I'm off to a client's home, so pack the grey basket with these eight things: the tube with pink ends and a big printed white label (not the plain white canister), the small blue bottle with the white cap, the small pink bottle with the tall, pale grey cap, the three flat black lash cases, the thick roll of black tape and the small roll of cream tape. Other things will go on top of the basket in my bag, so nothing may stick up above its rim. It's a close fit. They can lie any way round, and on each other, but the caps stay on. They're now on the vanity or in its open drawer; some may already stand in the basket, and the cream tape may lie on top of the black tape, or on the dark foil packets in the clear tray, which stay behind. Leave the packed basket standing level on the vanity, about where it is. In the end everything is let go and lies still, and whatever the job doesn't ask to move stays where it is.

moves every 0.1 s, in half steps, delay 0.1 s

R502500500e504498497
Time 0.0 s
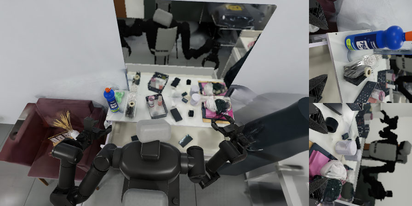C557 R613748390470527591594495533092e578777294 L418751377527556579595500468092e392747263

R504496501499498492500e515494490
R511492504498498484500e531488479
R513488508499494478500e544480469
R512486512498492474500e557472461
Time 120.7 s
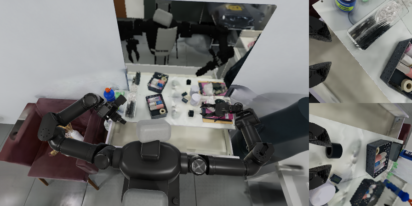C557 R588755403424556532510463592039e629707301 L446753383524594524572500430043e370695332

hold
hold
hold
hold
R498508502500500500528
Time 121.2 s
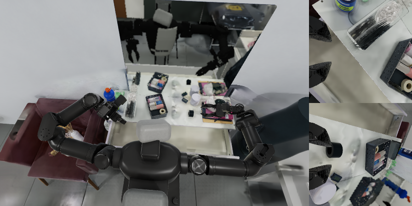C557 R589755403423556532511462592039e629707300 L446753383524594524572500430043e370695332

R494516503500498500528
R490520503498498498521
R492514503498500498508
R492514501
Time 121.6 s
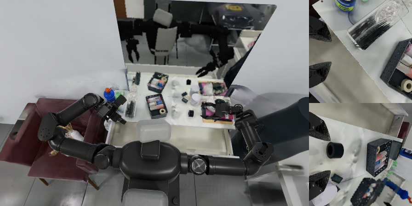C557 R588757404424556532511463592067e629707302 L446753383524594524572500430043e370695332

R492518501500498500500
R490520502
R494514503
R492514501
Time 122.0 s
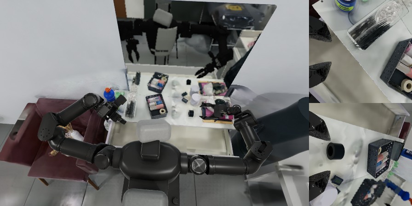C557 R587761404423556531511463592067e629707303 L446753383524594524572500430043e370695332

R490516502500496500500
R490520502
R494516503
R494516501
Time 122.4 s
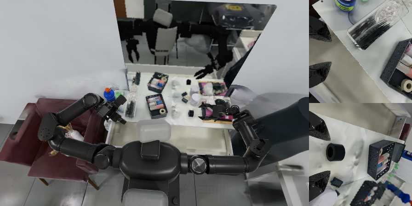C557 R585764405423556530509462592067e629707306 L446753383524594524572500430043e370695332

R492516503
R490520502
R494516501
R492514501500496500500
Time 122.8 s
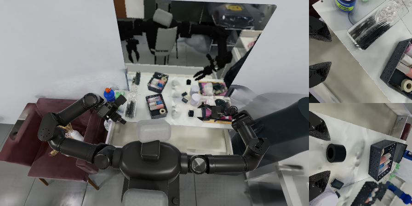C557 R584767405422555530509462592067e629707307 L446753383524594524572500430043e370695332

R490516503
R490520503
R494514501
R492512501
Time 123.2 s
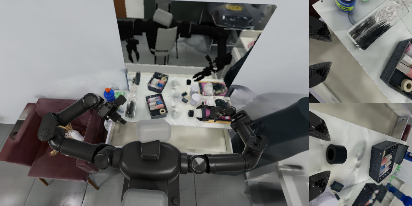C557 R582770406422555530508462592067e628707309 L446753383524594524572500430043e370695332

R488512504
R488514502
R490512502
R492508501
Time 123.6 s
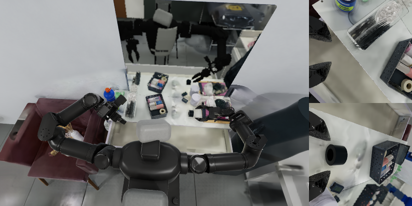C557 R581772406422555530508462592067e628707311 L446753383524594524572500430043e370695332

R492506501
R492506503
R490508502
R490508502
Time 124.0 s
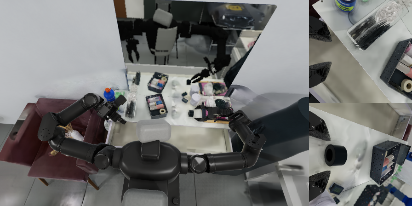C557 R580773407422555530508462592067e628707311 L446753383524594524572500430043e370695332

R492506501
R490506502
R492504501
R492504499
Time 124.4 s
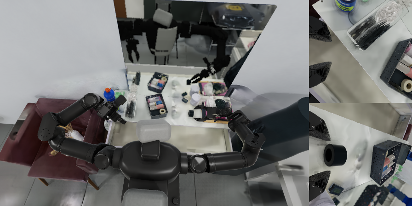C557 R579774407422555530508462592067e628707312 L446753383524594524572500430043e370695332

R492506501
R490506502
R492506501
R492506501
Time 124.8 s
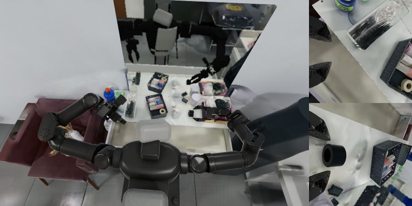C557 R578774408422555530508462592067e628707313 L446753383524594524572500430043e370695332

R492506501
R490506502
R492504501
R494504501
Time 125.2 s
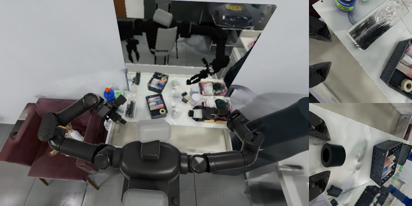C557 R577775408422555530508462592067e628707313 L446753383524594524572500430043e370695332

hold
hold
hold
hold
R500500500500498498475
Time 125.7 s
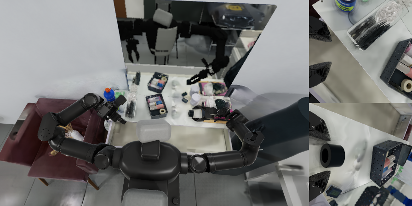C557 R576775408422555529508462592067e627707314 L446753383524594524572500430043e370695332

R500500500500498498475
R500500500500500500481
R500498500500500500489
R500498500500500500489
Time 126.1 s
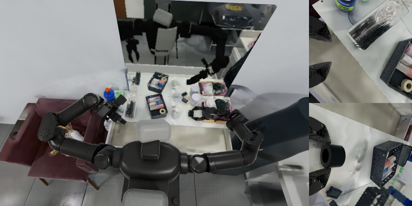C557 R576776408422556529507463592054e628707313 L446753383524594524572500430043e370695332

R500498500500500500489
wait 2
R498456500
R498414500
R475388506
R456394505
R438404501
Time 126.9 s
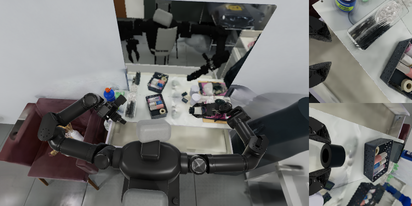C557 R572759408423557528508464593054e629705307 L446753383524594524572500430043e370695332

R431410500
R455446499
R484478500
hold
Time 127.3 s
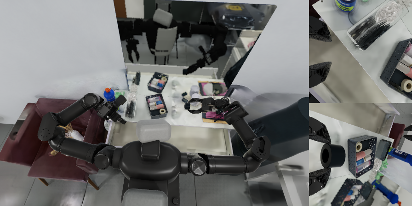C557 R563747408422556529507463592054e629704305 L446753383524594524572500430043e370695332

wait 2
R494502501502498498490e499498504
R478506503504492489490e497490519
R455510507511482478490e494480537
R435512510517474467490e490468552
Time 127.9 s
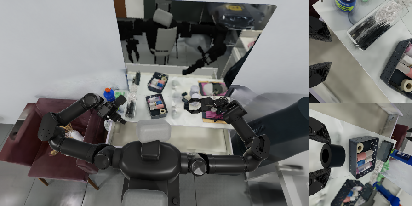C557 R560749409426561527499459591054e628701309 L446753383524594524572500430043e370695332

R423514512524466460490e483458563
R415514511531460453490e474446571
R411514512537456448490e465436574
R408510510542450445490e455428574
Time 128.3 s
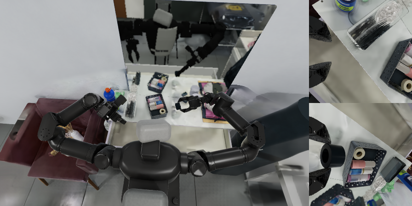C557 R543753412443578525460447575054e623691322 L446753383524594524572500430043e370695332

R410506510546446444490e446422571
R412502507548444444490e435416565
R415500503550440446490e427414554
R418498494549438448490e421416542
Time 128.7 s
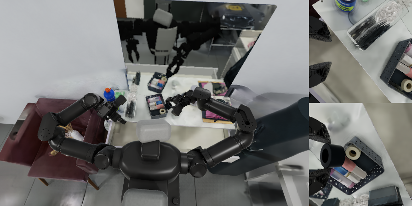C557 R525753414465586537417453529054e611675335 L446753383524594524572500430043e370695332

R426500489545440453490e420420532
R431502484542442457490e418426523
R442506478534446460490e423434514
R452508475527452466490e430446507
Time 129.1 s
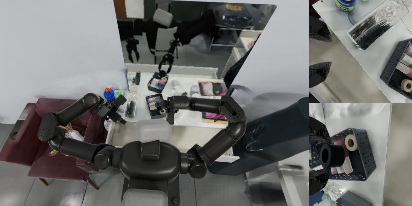C557 R510754411473582551404485475054e594659341 L446753383524594524572500430043e370695332

R464510477522460472490e442456503
R477510481515470479490e455468499
R488506490508482487490e473482498
R495502497503494493490e488492500
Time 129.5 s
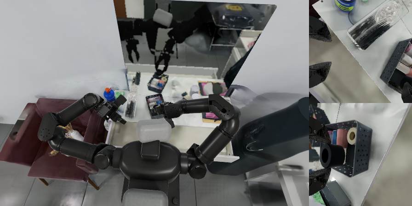C557 R505755408474580554410499457054e586653342 L446753383524594524572500430043e370695332

hold
hold
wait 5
R500508500
R500516500
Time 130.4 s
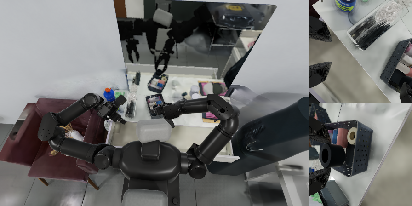C557 R505755408474580554410500457054e585653342 L446753383524594524572500430043e370695332

R502524498
R504522499
R504520499
R502520498
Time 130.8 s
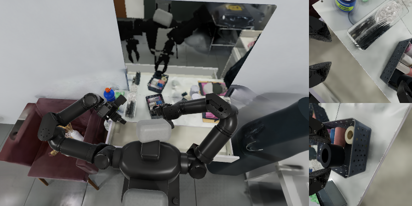C557 R505758408474580554410500457054e584654344 L446753383524594524572500430043e370695332

R501522496
R502520498
R502514498
R502514498
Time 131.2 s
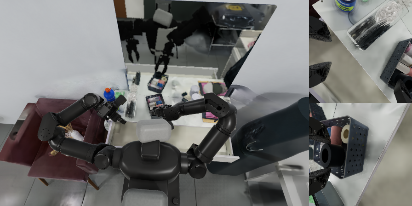C557 R504761408474580554410500457054e584656345 L446753383524594524572500430043e370695332

R502514500
R504516497
R502514498
R502514498
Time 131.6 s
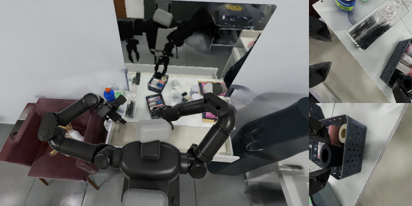C557 R504764408474580554410500457054e583657347 L446753383524594524572500430043e370695332

R502512498
R504512499
R504510497
R502510498
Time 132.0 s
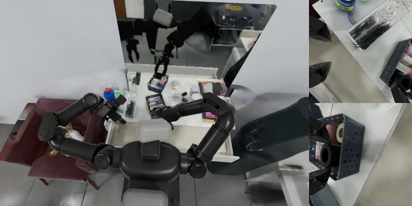C557 R505765408474580554410500457054e583657347 L446753383524594524572500430043e370695332

R502510498
R502512500
R502512500
R502512498
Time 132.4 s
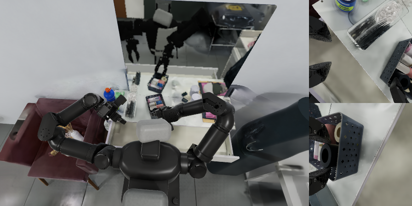C557 R505766408474580554410500457054e583658348 L446753383524594524572500430043e370695332

R502508500
R502510498
R502510498
R504508497
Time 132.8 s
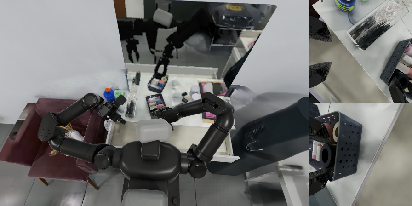C557 R504767408474580554410500457054e583658349 L446753383524594524572500430043e370695332

R504506499
R502504500
R502504500
hold
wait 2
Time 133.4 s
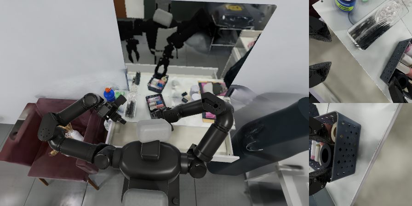C557 R505768408474580554410500457054e583659349 L446753383524594524572500430043e370695332

hold
hold
R500500498500500502514
R500500498500500502507
hold
